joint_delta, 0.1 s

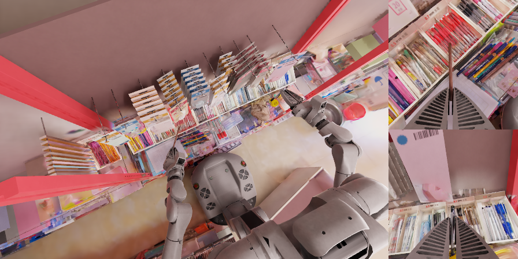R joints -91 -1 43 -144 30 -42 25, 434 -402 448, 94 6 -34, 0 -98 -18, 9. L joints 93 50 -12 -146 -14 54 -10, 413 263 313, 66 -16 -73, -58 -72 -37, 6. Camera 251 209 1310, 21 -10 -97, -41 -91 0

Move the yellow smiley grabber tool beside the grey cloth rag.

R499493492584473577536491 L465389545473504574617494
